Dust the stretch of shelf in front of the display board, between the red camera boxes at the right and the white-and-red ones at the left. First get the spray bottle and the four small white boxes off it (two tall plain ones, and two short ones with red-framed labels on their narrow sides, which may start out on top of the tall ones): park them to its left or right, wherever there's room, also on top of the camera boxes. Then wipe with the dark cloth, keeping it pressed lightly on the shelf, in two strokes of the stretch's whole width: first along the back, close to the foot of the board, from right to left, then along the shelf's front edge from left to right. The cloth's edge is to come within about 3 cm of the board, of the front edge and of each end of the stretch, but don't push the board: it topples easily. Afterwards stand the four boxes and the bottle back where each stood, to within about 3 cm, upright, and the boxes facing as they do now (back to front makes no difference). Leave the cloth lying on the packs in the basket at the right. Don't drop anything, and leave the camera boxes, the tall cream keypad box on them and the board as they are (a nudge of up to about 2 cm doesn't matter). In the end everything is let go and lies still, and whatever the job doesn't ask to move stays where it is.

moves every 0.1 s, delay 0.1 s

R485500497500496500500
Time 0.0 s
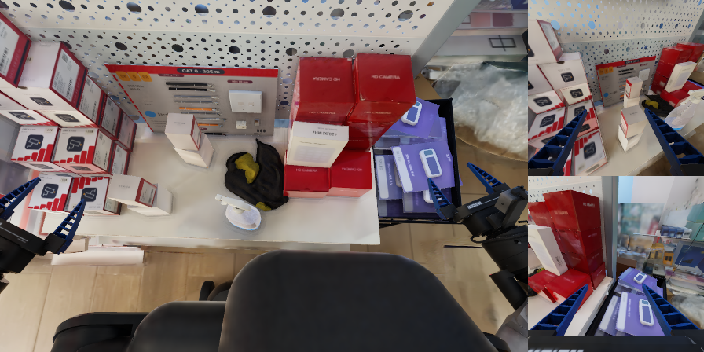C574 R611657297468526591594495535101e591643183 L402629280539525588591500459101e416639180

R470499494499491500500
R476500494499493501500
R477499494499493501500
R468499493499491500500
R463499492499490500500
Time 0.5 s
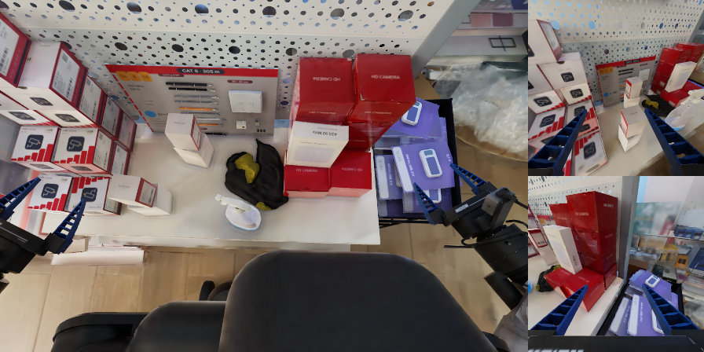C574 R599657295457527586589496546101e590642182 L402629280539525588591500459101e416639180

R474500494500493501500
R475500494499493501500
R468499493499491500500
R463499492499489500500
R475500494499492500500
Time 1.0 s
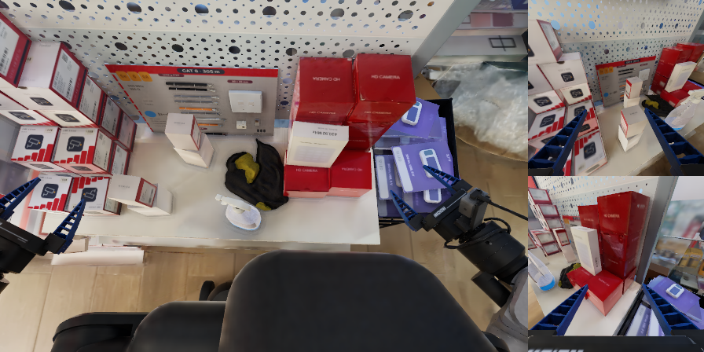C574 R583656292444528578580497559101e589642181 L402629280539525588591500459101e416639180

R475500494499493500486
R468499493499491500486
R463499491499489500492e506496499
R475500494499492500500e508494499
R475500494499492500488
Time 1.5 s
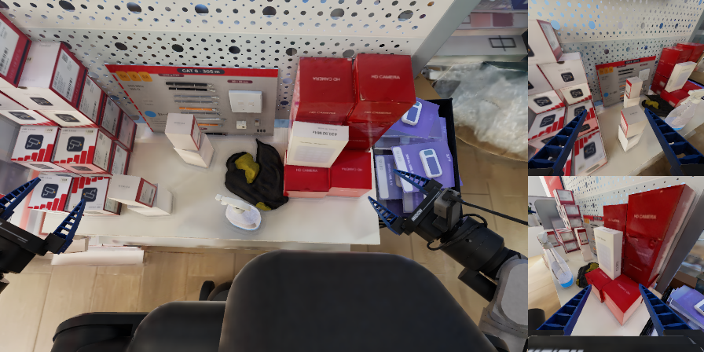C574 R568656289432529568570498571088e591642181 L402629280539525588591500459101e416639180

R468499493499491500488
R463498492499489500493
R474498494500492500500
R475498495500493500489
R468499493499491499489e509497507
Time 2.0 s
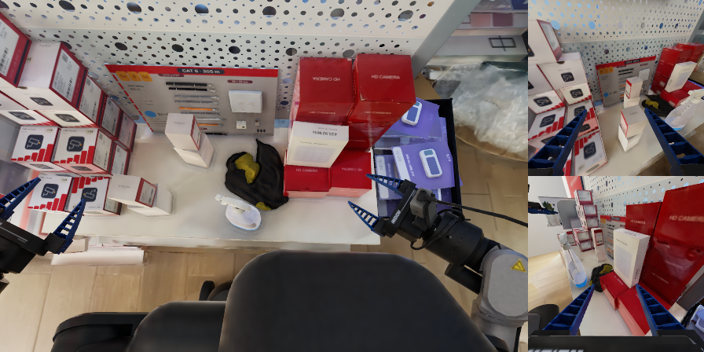C574 R553655286423529557559500581075e593642183 L402629280539525588591500459101e416639180

R463498492499489499494e512497510
R475499494500492499500
R475498495500492500500
R468499494500490499500
R463498492500489499500
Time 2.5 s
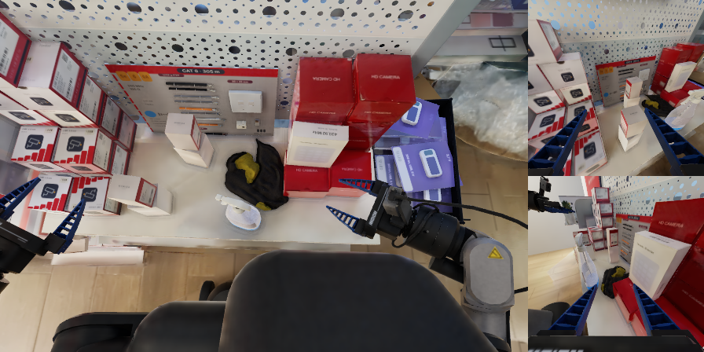C574 R538655283416531544546500589067e596642188 L402629280539525588591500459101e416639180

R474497494500492500500
R474497494500492500500
R468499493500490499500
R463497492501489499500e505503525
R475498495501492499500e505500518
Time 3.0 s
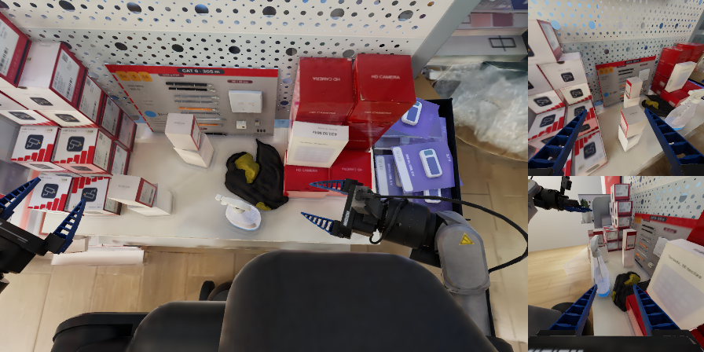C574 R522654280410532529531500595067e596644196 L402629280539525588591500459101e416639180

R475498494500492499500
R469498494500491499500
R468497493500490500500
R474497494500492500500
R480499496500494499500
